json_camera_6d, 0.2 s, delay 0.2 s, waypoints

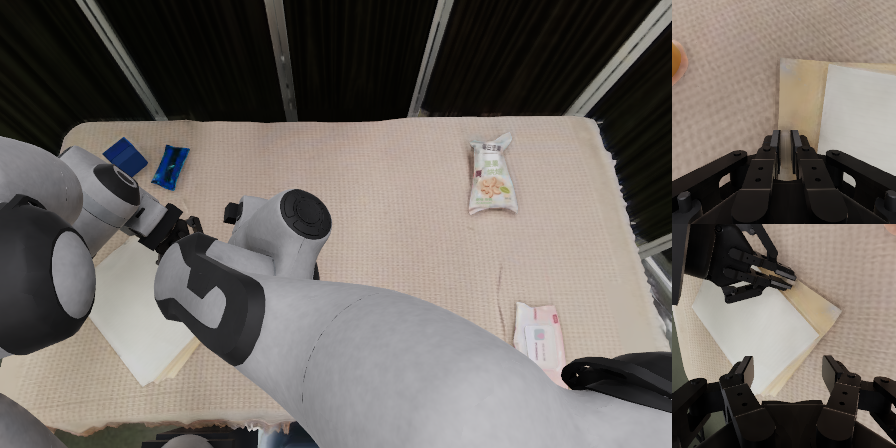R -204 99 725, -52 34 78, 85 19 48, 59. L -296 75 884, 54 56 63, -50 81 -30, 9. Camera 873, 0 -37 -93
{"right": {"position": [-0.204, 0.099, 0.725], "rotation": [-0.015, -0.920, 0.392, 0.854, 0.192, 0.484], "gripper": 0.059}, "left": {"position": [-0.296, 0.075, 0.884], "rotation": [0.678, 0.153, -0.719, -0.501, 0.812, -0.299], "gripper": 0.009}}

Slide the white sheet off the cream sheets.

{"right": {"position": [-0.337, 0.135, 0.776], "rotation": [-0.296, -0.885, 0.360, 0.759, 0.011, 0.651], "gripper": 0.060}, "left": {"position": [-0.351, 0.046, 0.898], "rotation": [0.790, -0.168, -0.589, -0.077, 0.927, -0.368], "gripper": 0.000}}
